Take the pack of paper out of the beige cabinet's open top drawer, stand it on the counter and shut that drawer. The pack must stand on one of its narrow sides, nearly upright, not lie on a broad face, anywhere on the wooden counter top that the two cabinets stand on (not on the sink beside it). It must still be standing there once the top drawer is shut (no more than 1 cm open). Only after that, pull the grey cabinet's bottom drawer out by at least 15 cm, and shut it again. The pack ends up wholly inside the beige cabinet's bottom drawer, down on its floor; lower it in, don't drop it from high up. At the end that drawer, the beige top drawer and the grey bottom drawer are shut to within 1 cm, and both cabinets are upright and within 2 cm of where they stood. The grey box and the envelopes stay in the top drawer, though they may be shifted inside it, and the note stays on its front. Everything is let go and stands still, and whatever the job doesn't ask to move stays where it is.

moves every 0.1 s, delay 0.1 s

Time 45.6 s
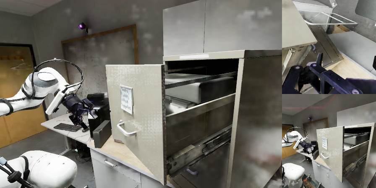C513 R439572403565573477431569522087e376546304

R517481473501498497500
R518482472502498497500
R520481470501498497500
R522480468501499497500
R517483477501499497500
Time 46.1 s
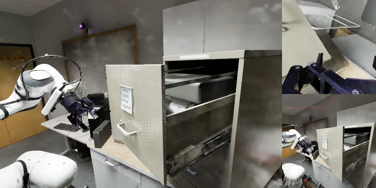C513 R444568390566572477431569521087e376555297

R520486484501498497500
R523488490501498497500
R526489492500499497500
R521490497
R519491502501499497500
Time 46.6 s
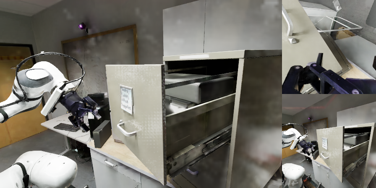C513 R450565383565572478431569522087e377561294

R519491505501498497500
R519491507501498497500
R520491509501498497500
R520491510501498496500
R520491510501498496500
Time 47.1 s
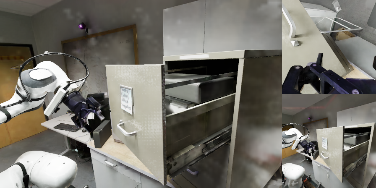C513 R454566382565573477431569522087e378561293

R520491511501498496500
R517490510501498497500
R515490510501499497500
R513489510501499497500
R512489510501499496500
